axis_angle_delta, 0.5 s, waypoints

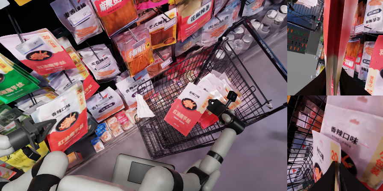R 513 -362 870, 65 40 -65, -18 -74 -64, 5. L 208 201 1303, 73 -45 -52, 39 89 -22, 16. Camera 116 -202 1954, 32 17 -93, 19 -98 -11

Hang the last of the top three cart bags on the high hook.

right position: -0.8 1.3 2.7; rotation: 0.86 -0.25 0.44 2.5; gripper: 0.0
left position: -0.1 0.0 0.2; rotation: -0.89 -0.23 -0.40 0.7; gripper: 1.0
